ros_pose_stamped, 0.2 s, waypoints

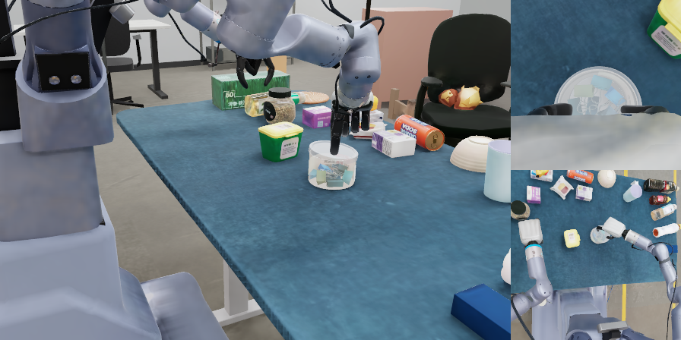R 491 -53 79, -36 21 -91, 49 87 0, 53, tips -21 90 124, -37 134 142, -32 79 89, -45 82 71, -59 81 57. L 452 281 144, 5 -31 -95, 98 21 -2, 53, tips -2 89 127, 14 134 146, 18 81 91, 33 83 75, 50 82 65. Camera -15 -868 413, 35 86 -38, 93 -38 0
right_pose: {position: {x: 0.4905, y: -0.0525, z: 0.0791}, orientation: {x: -0.248, y: -0.945, z: -0.056, w: 0.207}}
right_gripper: {position: 0.0534}
right_thumb: {thumb_x: -0.0213, thumb_y: 0.0897, thumb_z: 0.1245}
right_index: {index_x: -0.0368, index_y: 0.1341, index_z: 0.1424}
right_middle: {middle_x: -0.0324, middle_y: 0.0794, middle_z: 0.0894}
right_ring: {ring_x: -0.0450, ring_y: 0.0817, ring_z: 0.0711}
right_little: {little_x: -0.0595, little_y: 0.0811, little_z: 0.0569}
left_pose: {position: {x: 0.4515, y: 0.2808, z: 0.1440}, orientation: {x: 0.618, y: 0.770, z: -0.106, w: 0.119}}
left_gripper: {position: 0.0529}
left_thumb: {thumb_x: -0.0024, thumb_y: 0.0892, thumb_z: 0.1267}
left_index: {index_x: 0.0135, index_y: 0.1338, index_z: 0.1459}
left_middle: {middle_x: 0.0177, middle_y: 0.0808, middle_z: 0.0908}
left_ring: {ring_x: 0.0327, ring_y: 0.0828, ring_z: 0.0751}
left_little: {little_x: 0.0496, little_y: 0.0816, little_z: 0.0650}

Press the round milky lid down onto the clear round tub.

right_pose: {position: {x: 0.4872, y: -0.0555, z: 0.0711}, orientation: {x: -0.247, y: -0.945, z: -0.046, w: 0.211}}
right_gripper: {position: 0.0509}
right_thumb: {thumb_x: -0.0215, thumb_y: 0.0890, thumb_z: 0.1252}
left_pose: {position: {x: 0.4517, y: 0.2810, z: 0.1443}, orientation: {x: 0.617, y: 0.770, z: -0.106, w: 0.119}}
left_gripper: {position: 0.0569}
left_thumb: {thumb_x: -0.0025, thumb_y: 0.0893, thumb_z: 0.1266}
left_index: {index_x: 0.0135, index_y: 0.1336, index_z: 0.1459}
left_middle: {middle_x: 0.0177, middle_y: 0.0808, middle_z: 0.0907}
